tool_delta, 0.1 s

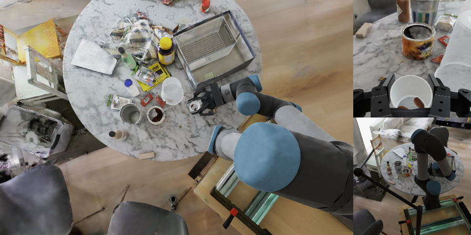R 74 877 165, -83 50 -24, -27 0 96, 43. Camera 966, 0 99 13, 100 0 0

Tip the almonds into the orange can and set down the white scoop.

R507499500501499500499
